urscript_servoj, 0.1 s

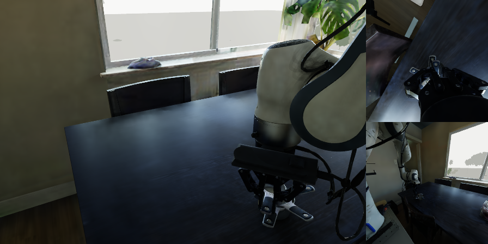R joints 6 30 10 -133 -13 158 82, 470 154 79, -6 -1 -100, 82 57 -5, 23. Camera 202 507 486, 79 -42 -45, -47 -88 0
servoj([0.1061, 0.5180, 0.1740, -2.3144, -0.2242, 2.7571, 1.4369])
rq_move(188)

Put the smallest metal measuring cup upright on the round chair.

servoj([0.0803, 0.4307, 0.2392, -2.3056, -0.2137, 2.6426, 1.3055])
rq_move(254)
